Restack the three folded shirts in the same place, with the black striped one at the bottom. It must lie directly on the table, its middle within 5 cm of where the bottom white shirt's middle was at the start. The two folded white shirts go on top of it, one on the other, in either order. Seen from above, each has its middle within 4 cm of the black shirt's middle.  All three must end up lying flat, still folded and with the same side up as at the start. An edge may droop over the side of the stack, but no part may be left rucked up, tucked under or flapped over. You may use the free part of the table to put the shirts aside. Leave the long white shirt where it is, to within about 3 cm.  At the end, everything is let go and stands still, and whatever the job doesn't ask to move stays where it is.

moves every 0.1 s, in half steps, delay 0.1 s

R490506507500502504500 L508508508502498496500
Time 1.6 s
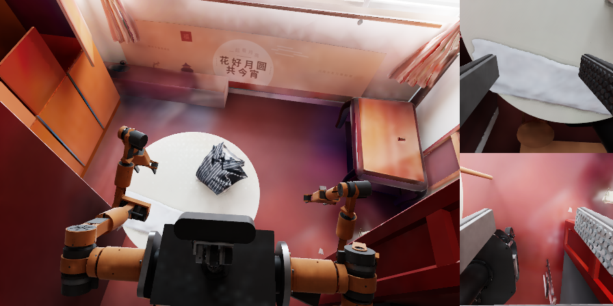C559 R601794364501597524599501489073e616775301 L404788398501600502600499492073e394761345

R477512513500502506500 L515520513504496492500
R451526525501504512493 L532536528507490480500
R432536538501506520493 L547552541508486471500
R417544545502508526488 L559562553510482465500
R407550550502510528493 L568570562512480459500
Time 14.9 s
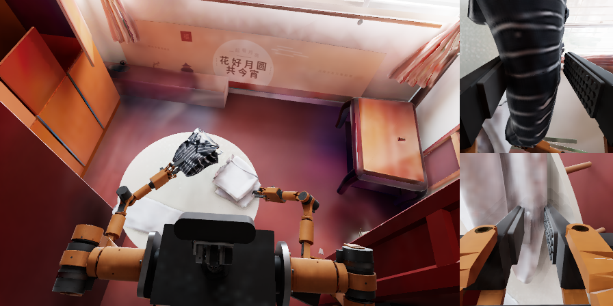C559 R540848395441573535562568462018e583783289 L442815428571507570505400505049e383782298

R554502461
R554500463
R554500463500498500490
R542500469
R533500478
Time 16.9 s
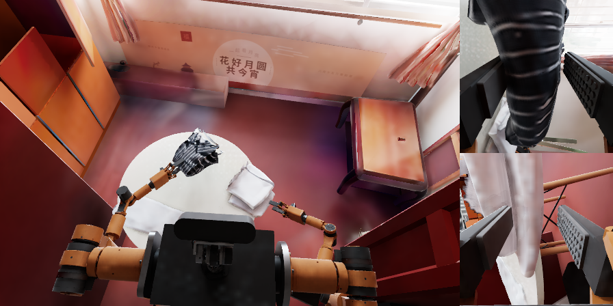C559 R560849380430545555536589474047e591784270 L442815428571507570505400505049e383782298

R492512498528520538520
R492508502526518535513
R487506511513512521510
R481500521505504510500
R479492523
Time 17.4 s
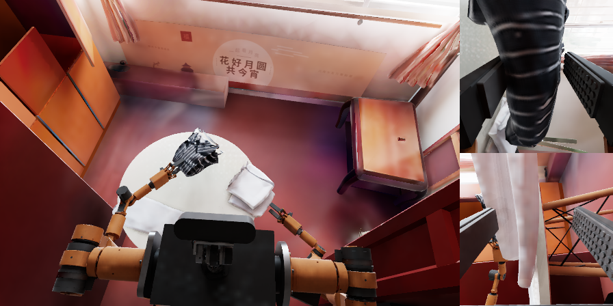C559 R557852381431512571508599491070e588784278 L442815428571507570505400505049e383782298

R479486523
R481478519
R483472515
R481480517
R475492522
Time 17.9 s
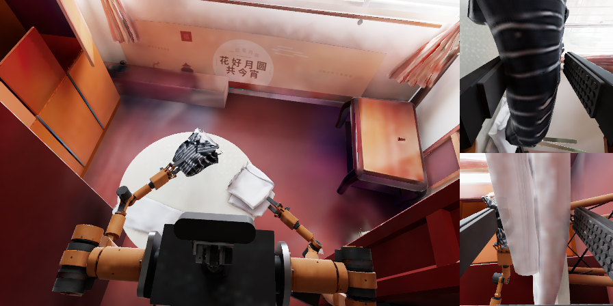C559 R553847387431510572507599492070e585784279 L442815428571507570505400505049e383782298

R475496526
R474498528
R477500521
R483500517
R492500506500500500472
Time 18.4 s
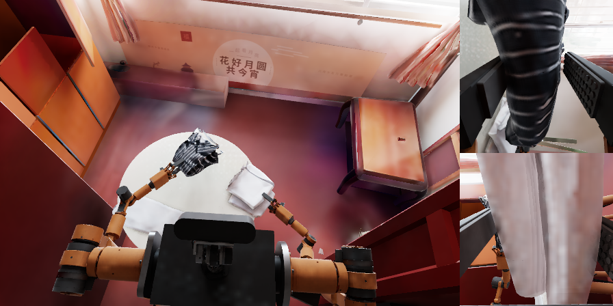C559 R547846393431510572507599492070e582783283 L442815428571507570505400505049e383782298

R500498500500500500472
R502500498500500500460
R500500498500500502475
R500502498498500502460
R502500498498500500460
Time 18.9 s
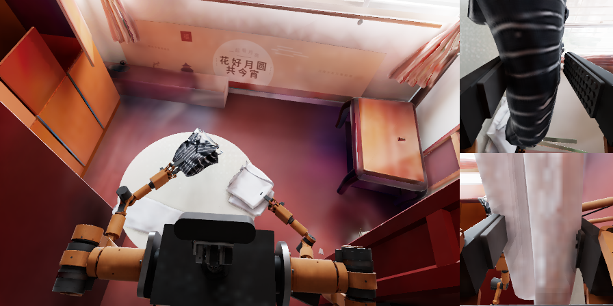C559 R547846393432510572507599493042e582783284 L442815428571507570505400505049e383782298

R500500498500500500460
hold
hold
hold
hold
R500486498
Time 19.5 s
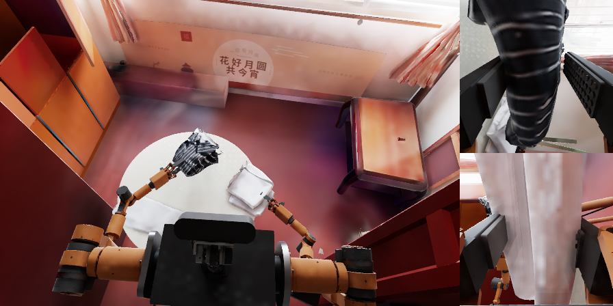C559 R547846393432510572507599493041e581783283 L442815428571507570505400505049e383782298

R500472500502500502490
R498452498504500504490
R500432498506500506490
R500424500508500504490
R498422500506500504490
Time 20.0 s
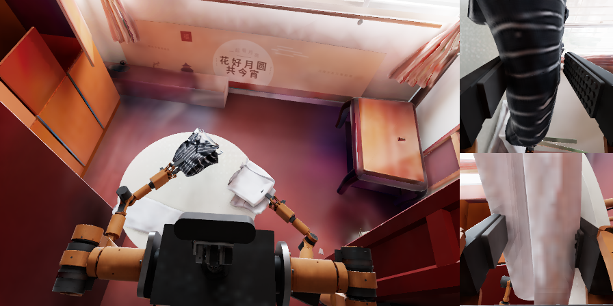C559 R547835393431507572504600495041e577783277 L442815428571507570505400505049e384782298

R498412498 L510504497
R498404498 L520508497
R500402500 L542518493498502502490
R500400500 L561526488496502504490
R500404500 L581532485494502506490
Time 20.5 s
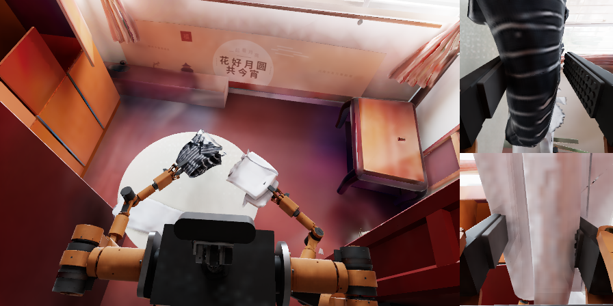C559 R547810393431505572502600496041e571783268 L448817427572508569506400506049e387782298

R498410498 L595538482494502506490
R500436500 L583534483496502504490e556506495
R500460500 L571530486496502504490e552504497
R500482500 L548518493
R500496500 L528510494
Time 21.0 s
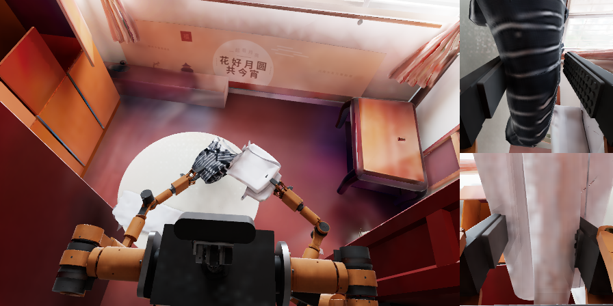C559 R547793393431505573503600496041e569783265 L470826423573515567511401510049e398784297

L514506497
hold
hold
hold
hold
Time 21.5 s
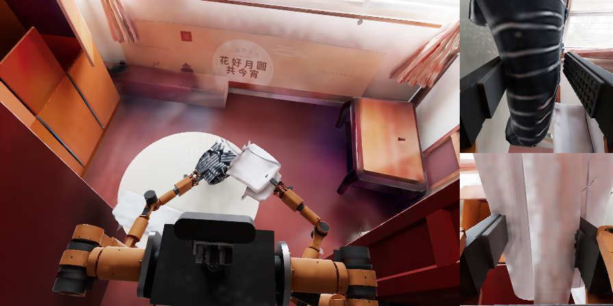C559 R547792393431505573503600496041e569783265 L473827422573515567511401510049e400784297

L500514500494500504490
L498530500490500509490
L498548500489500515490
L500562500485500519490
L498558500487500517490
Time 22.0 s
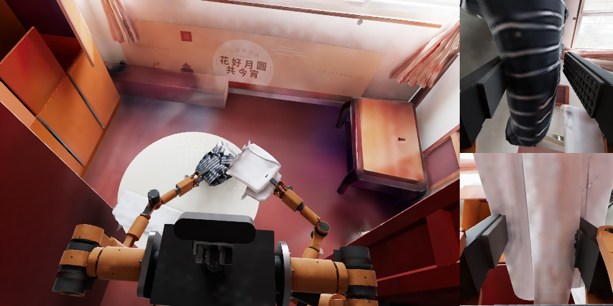C559 R547792393431505573503600497041e569783265 L473834423571525566518403518049e397784298

L496552498489500517490
L500530498492500508490
L496512498498502504490e506500502
L496510494498502502519
L498506494498500502519
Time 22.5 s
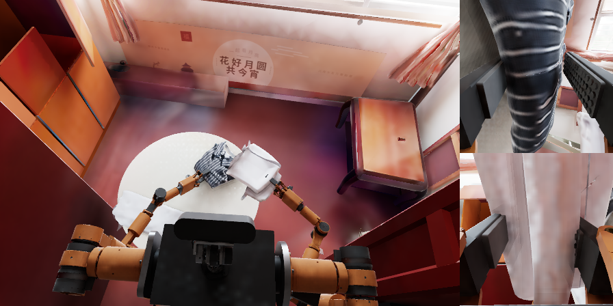C559 R547792393431504573503600497040e569783265 L473840424569535564525406524049e395783302

L498508492498500502517
L498504498500500502505
hold
hold
hold
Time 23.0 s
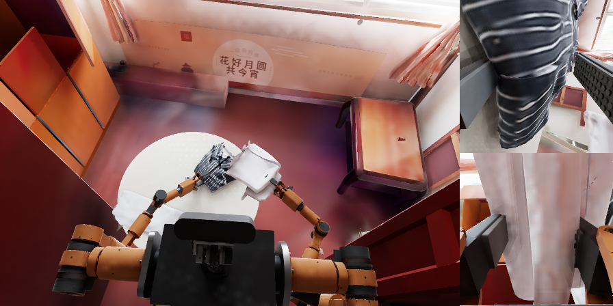C559 R547792393431504573503600497040e569783265 L472843422568537563527407526066e395784300

L489498491
L479498481
L466498468
L453496459
R488500509 L448486469
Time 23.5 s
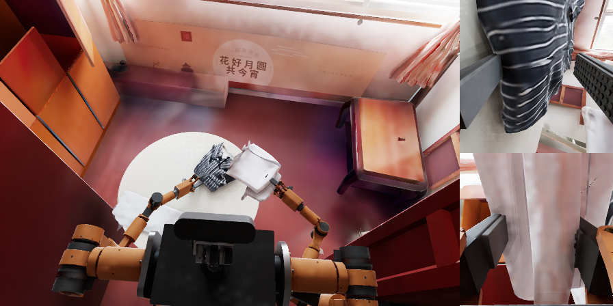C559 R547792393431504573503600497040e569782265 L467842418568537563527407525066e391784296

R475500516 L445474481
R448500533 L432452502
R427500550e476496528 L421434519
R410496562e472494536 L407440524496508508500
R400498566 L399448526493514512500e427470544
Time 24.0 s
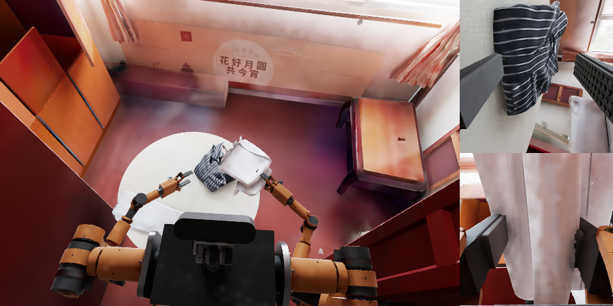C559 R534793402431505573503600496040e564782270 L449830416569538562528408526066e377781292

R396496568 L392454533491516517500e425462561
R396496568 L390458533489516517500
R398494570e473486556 L402462530489514517500
R396494570e482486559 L411468527491514515500
R396496570 L439476520494510508500
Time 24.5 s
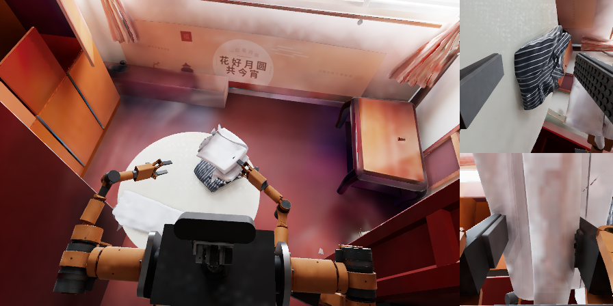C559 R506793421431505573503600496040e553777285 L422819424570553547544415529066e357770307

R396494568 L463484514496504504500
R396492570 L484494505
R396492570e477460584 L494500500
R408492564e485460581
R417494555
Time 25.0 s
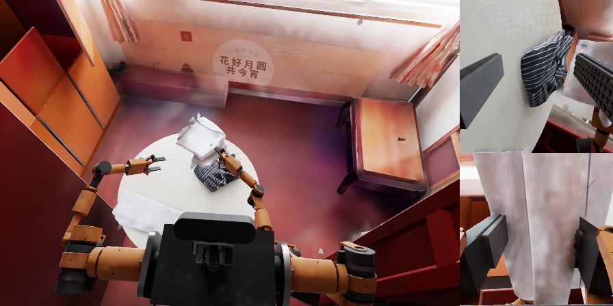C559 R478793439431505572503600497040e546769304 L415816426570556544547417530066e351765313

R442492540
R465490526
R485498511
R498496504
hold
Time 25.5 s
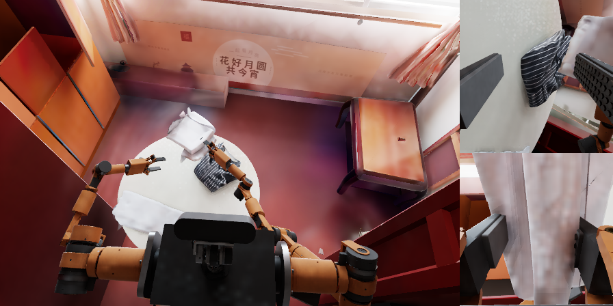C559 R467792446431504572503600497040e543761316 L415816426570556544547417530066e351765313

hold
hold
hold
hold
R504512498
R510526497
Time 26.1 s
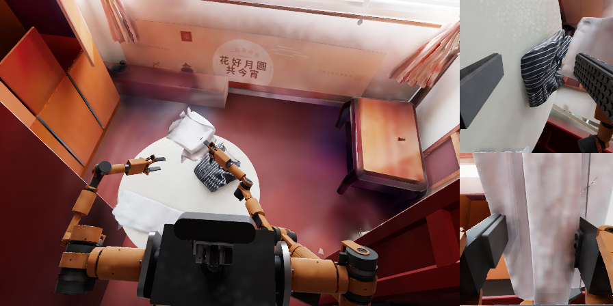C559 R467793446431504572503600497040e543761317 L415816426570556544547417530066e351765313

R524548493
R535562490
R545562481496500500490
R551554475496500498490
R552556467498500494490
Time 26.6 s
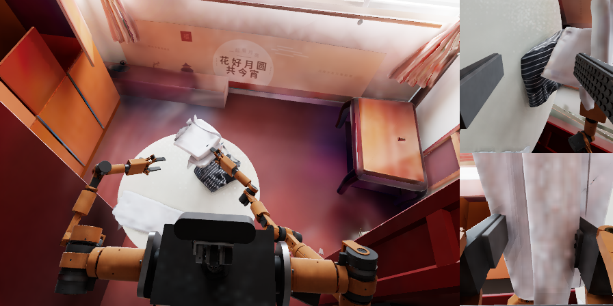C559 R476806443431505572503600496040e549763318 L415816426570556544547417530066e351765313

R556556465496500496490
R556556465496500496490
R556556465496500496490
R552554467496500496490
R550552469496500496490
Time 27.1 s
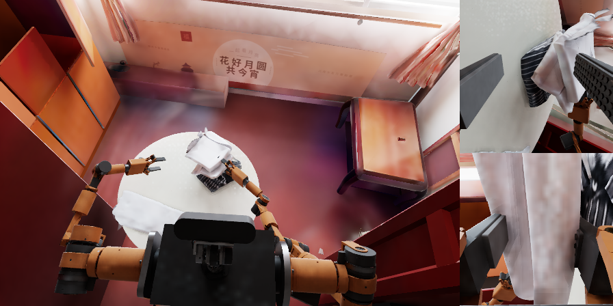C559 R490821434431510572507599492040e556771309 L415816426570556544547417530066e351765313

R542548471494500492490
R539548476491500490490
R527538482489500489490e524520472
R519530489487500489490e521518475
R512520493494500492490
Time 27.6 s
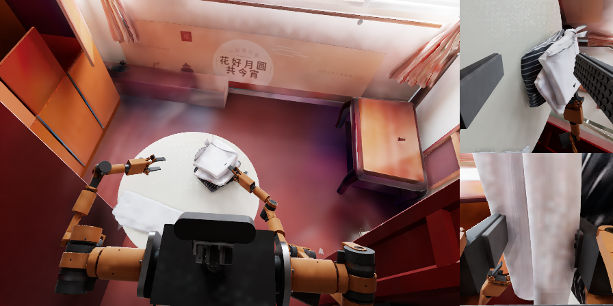C559 R499829428432519570513598486041e561776303 L415816426570556544547417530066e351765313

R506512496
R502508498
R502508498
R502508498
R502506500
R502506498
R502508498
